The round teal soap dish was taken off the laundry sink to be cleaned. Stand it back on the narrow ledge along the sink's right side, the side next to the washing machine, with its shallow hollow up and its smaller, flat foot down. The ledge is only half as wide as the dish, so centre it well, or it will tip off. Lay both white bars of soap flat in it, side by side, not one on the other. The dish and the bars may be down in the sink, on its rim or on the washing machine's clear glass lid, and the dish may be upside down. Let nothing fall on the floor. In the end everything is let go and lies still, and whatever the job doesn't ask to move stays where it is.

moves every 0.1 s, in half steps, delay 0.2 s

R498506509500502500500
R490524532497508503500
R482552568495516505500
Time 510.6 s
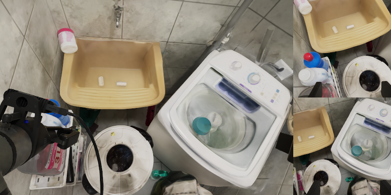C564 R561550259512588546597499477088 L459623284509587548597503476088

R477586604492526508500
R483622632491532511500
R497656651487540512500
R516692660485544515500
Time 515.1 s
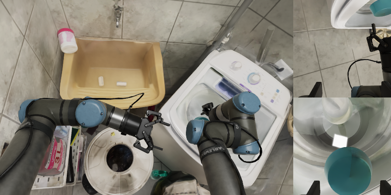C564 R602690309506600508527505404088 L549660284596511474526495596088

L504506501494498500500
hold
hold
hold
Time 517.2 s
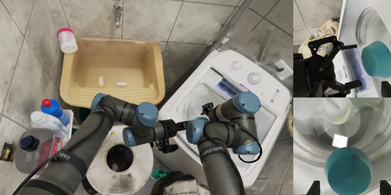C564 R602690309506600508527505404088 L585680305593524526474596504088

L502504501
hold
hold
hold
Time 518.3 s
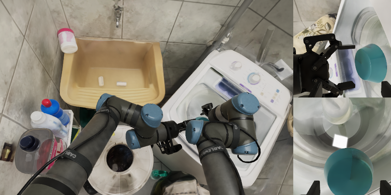C564 R603692310506599508527506404088 L586681305593526527473596498088

R502516499
R502514499
R499512498
R499512498
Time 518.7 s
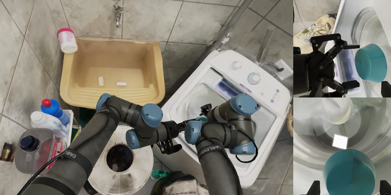C564 R603695310506599508527506404088 L586681305593526527473596498088

R499510498
R500508500
R500506500
R502508499
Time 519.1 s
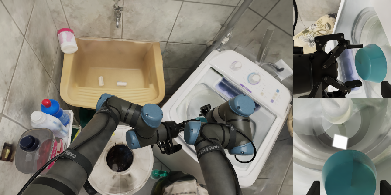C564 R603697310506599508527506404088 L586681305593526527473596498088

R502508499
R499508498
R499508498
R499508498
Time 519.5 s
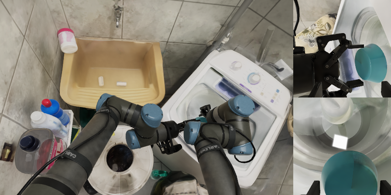C564 R603698310506599508527506404088 L586681305593526527473596498088

R500508500
R499508498
R499508498
R499508498
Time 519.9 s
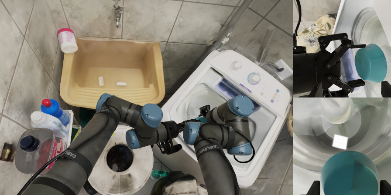C564 R603699310506599508527506404088 L586681305593526527473596498088

R500508500
R500508500
R499506498
R499504498
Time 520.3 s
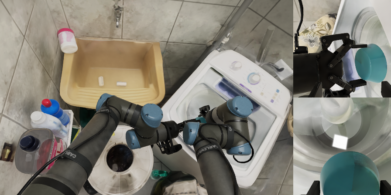C564 R603700310506599508527506404088 L586681305593526527473596498088

hold
hold
hold
R500502500500500500460
R500500500500500500460
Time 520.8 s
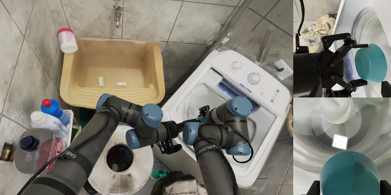C564 R603700310506600508527506404088 L586681305593526527473596498088

R500500500500500500460
R499500498500500500460
R499500498500500500460
R500500500500500500460
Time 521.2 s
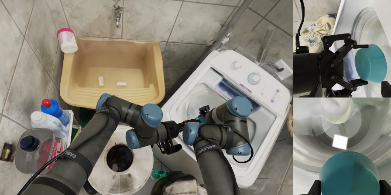C564 R603700310506599508527506404085 L586681305593526527473596498088

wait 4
R499490498
R499478498499500502490
R500476500
R499470502497500513490
R498468501496500522490
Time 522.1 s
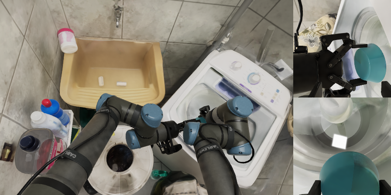C564 R603698310505600507527505404084 L586681305593526527473596498088

R501472502495500520490
R500478500494498523490
R498478501493498527490
R498468501491498536490
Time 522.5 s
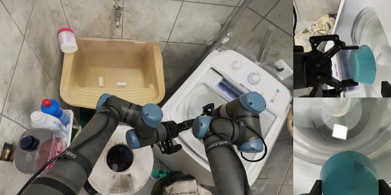C564 R603694310494600504527505404082 L586681305593526527473596498088

R496468501489498536490
R498480501494498523490
R500492500498500509490
hold
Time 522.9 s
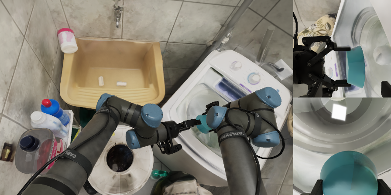C564 R603689310475597499527506404080 L586681305593526527473596498088

R500496500
R500496500
R500496500
hold
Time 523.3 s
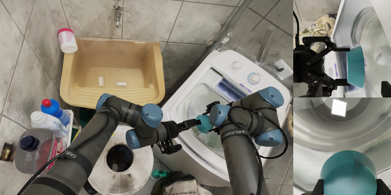C564 R603689310473596498527506404077 L586681305593526527473596498088

hold
hold
hold
hold
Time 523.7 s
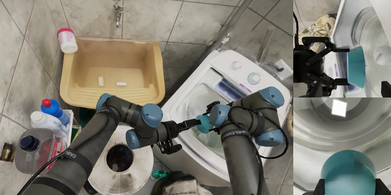C564 R603689310473596499527506404074 L586681305593526527473596498088

hold
R500500500500500500460
R500500500500500500460
R500500500500500500460
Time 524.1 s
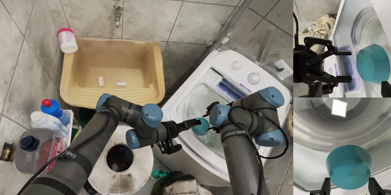C564 R603689310473596499527506404054 L586681305593526527473596498088

R500500500500500500462
R500500500500500500477
R500500500500500500486
hold
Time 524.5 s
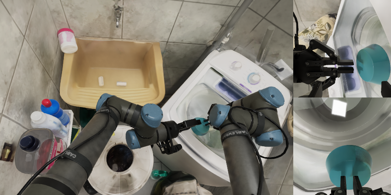C564 R603689310473596499527506404002 L586681305593526527473596498088

hold
hold
R498504499502500491540 L500504500501500502467
R496508499505500480540 L502508499499500504467
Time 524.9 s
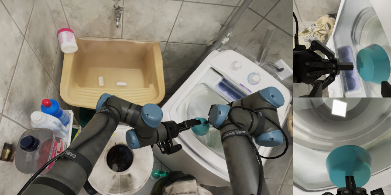C564 R603689310473596499527506404000 L586681305593526527473596498088

R493512498507502473540 L502512499499500504469
R495512497507502473540 L504510499499500504486
R495514497507502475540 L503512497
R496514499507500475540 L503512497499500504500
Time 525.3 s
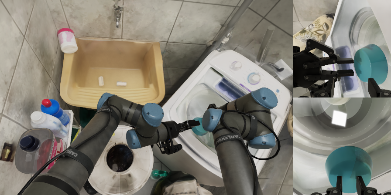C564 R602690309487599502527506404037 L586683305592528527471596497055

R496514499507502473539 L504512499
R495512497507502473527 L502512499497500505500
R498514499506502484515 L504510499
R500516500502500493500 L502508499499500504500
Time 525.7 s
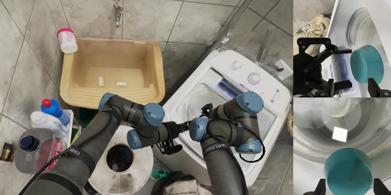C564 R601693309503600506527505404085 L586685305591531527469595497055

R501516502 L504508499
R502516499 L502506499
R500514500 L501504498
R501516502 L501504498499500502500
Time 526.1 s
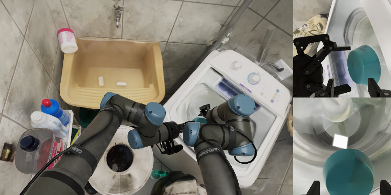C564 R601695309506599508527506404088 L587687305591533527467594496055

R502516501 L501506498
R502516501 L502506499
R502514499 L502504499
R502512499
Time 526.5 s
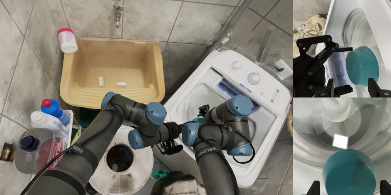C564 R601696309506599508527506404088 L587687305590534527466594496055

R502510499 L502502499
R502510499 L502504499501500502500
R502512499 L502504499
R502512499 L502504499
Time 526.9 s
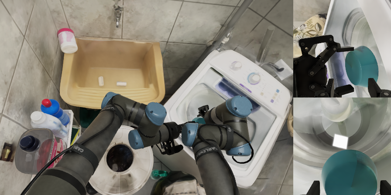C564 R601698309506599508527506404088 L587688305590534527466594496055

R502510499
R502510499 L502504499499500502500
R502510499
R502510499
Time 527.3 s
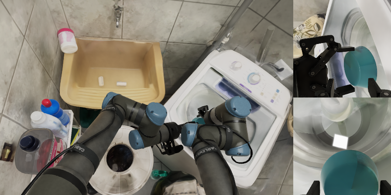C564 R601699309506599508527506404088 L587689305590535527465594496055

R502508499 L499502498
R502510499 L500502500
R502510499 L501504498
R502510499 L502504499
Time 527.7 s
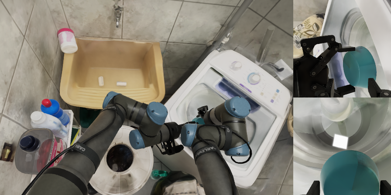C564 R601700309506599508527506404088 L587689305590535527465593495055

R502510499 L502504499501500502500
R504510499 L500506500
R504508499
R502506499
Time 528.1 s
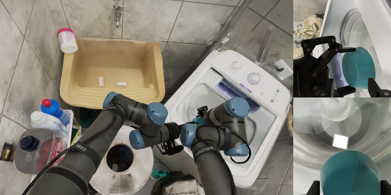C564 R601701309506599508527506404088 L587690305589536527464593495055

R502506499
R502506499
hold
hold
hold
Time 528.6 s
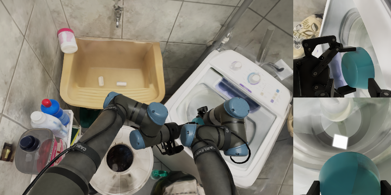C564 R601701309506599508527506404088 L587690305589536527464593495055

R500500500501500502480
R500500500499500502480 L502500501
R498492499496500514480 L505502503
R497484497492498523490 L509502504
R496480499493498527490 L509500504
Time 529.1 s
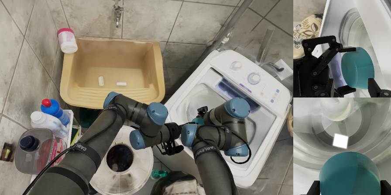C564 R601701309504600507527505404087 L588690305589536527464593496055

R496482499495498526490 L509500504
R496484499495498526490 L509500504
R498484499493498527490 L509502504
R498486501495500518490 L507500504
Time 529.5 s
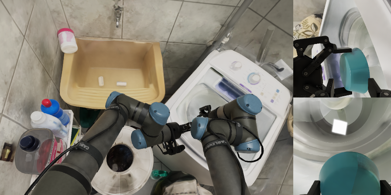C564 R600698309487599502527506404086 L589691305589536527464593495055

R499490502496500514490 L507500504
R498494501497500511490 L509500504
R499494502497498513490 L511500503
R498494501497500511490 L509500504
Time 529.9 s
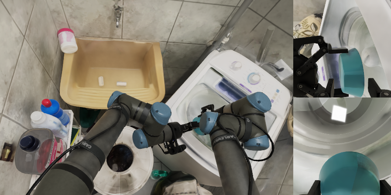C564 R600696309476597499527506404086 L591691306589536527464593495055

R498494501497500511490 L509500504
R500494500496500509490 L507500504
R500496500498498509490 L507500504
R501496502500498506490 L505500503
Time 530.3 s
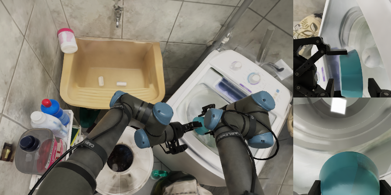C564 R600696308469595497527505404085 L592691306589536527464593495055

L505500503
L505500503
L505500503
L507500502
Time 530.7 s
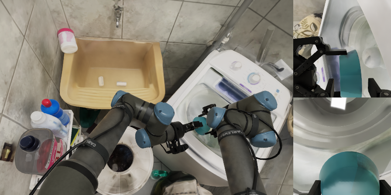C564 R600696308467594496527506404085 L593691306589536527464593496055

R498498501 L507498502
R498498501 L507498502
L505500503
L505500503
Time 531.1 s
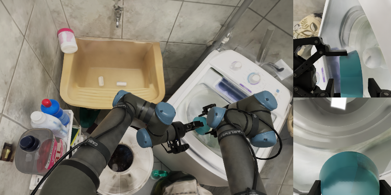C564 R600695309467594496527506404085 L594692306589536527464593496055

L505500503
R500498500 L505500503
L503500503
hold
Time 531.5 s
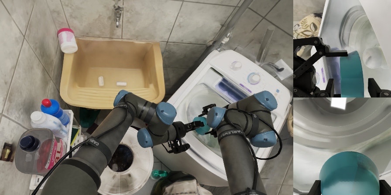C564 R600695309467594496527506404085 L595692307589536527464593495055

hold
hold
L501498502498500501460
L500498500498500501460
L500500500500500500460
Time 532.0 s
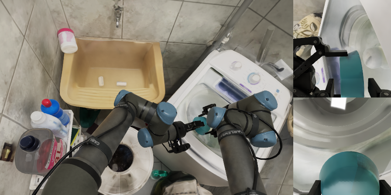C564 R600695308467594496527506404084 L595692307589536527464593495053

L499500498500500500464
L501500498500500500472
L501500498500500500472
L501500498500500500472
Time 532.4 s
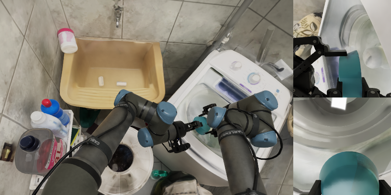C564 R600695309467594497527506404084 L595692307589536527464593495029

hold
hold
hold
hold
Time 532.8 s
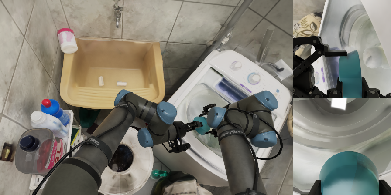C564 R600695309467594497527506404084 L595692307589536527464593495029

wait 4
R498500501498500501514
hold
R500490500
R502486499
R506478500
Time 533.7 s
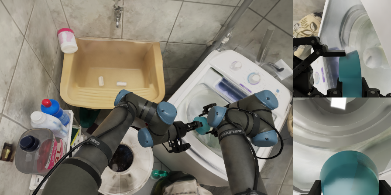C564 R600694309467594496528506404088 L596692307589536527464593495029

R506480500
R506476500 L500490500
R506472500 L500482500
R508468500 L501474502
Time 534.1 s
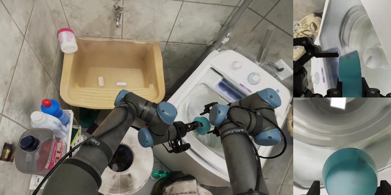C564 R600691309467594496528505404088 L595692307589537527463593495029

R508468500 L501474502
R508468500 L501472502
R508468500 L501474502
R506480500 L501482502
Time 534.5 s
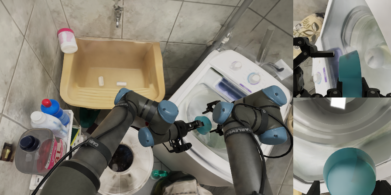C564 R601685309467594496528506404088 L595688307589537527463593495029

R504490499 L501492502
L501496502
hold
hold
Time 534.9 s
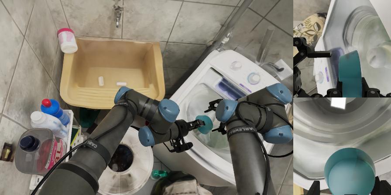C564 R602683309466594496528506404088 L595686307589537527463593495029

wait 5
R501494502502498499500
R504474505509490495500
R505444509518476489500
R508412514526462482500
R507386517531452477500
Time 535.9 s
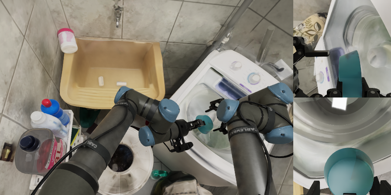C564 R603679309469595499533509406088 L595685307589536527464593495029

R510364512534444474500
R508346508537440469500
R509336502538438466500
R507332494535438463500
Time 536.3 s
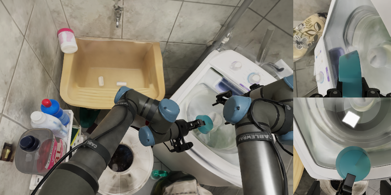C564 R605655312483598511564519426088 L596685307589536527464593495029

R505332488533440462500
R505340480528444461500
R504356476525452464500
R503380474518460470500
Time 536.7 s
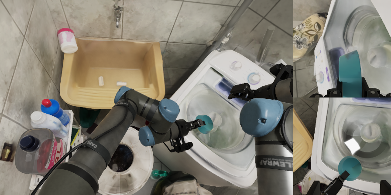C564 R606625310499596529590513459088 L596685307589536527464593495029

R502408479514470477500
R501442487508482485500
R498476494504492493500
R498494501
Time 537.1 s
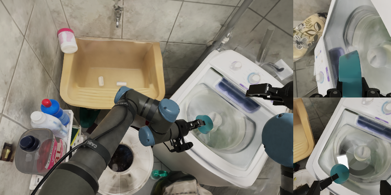C564 R607606306507592539598501480088 L595685307589536527464593495029

hold
R499504502
R499504502
R499504502
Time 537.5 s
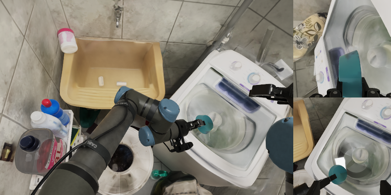C564 R607605306508591540598500480088 L595685307589536527464593495029

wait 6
L493496510504500501490
L473488537515498502490
L445472576530496504490
L415460611545492506490
L388450633555490511490
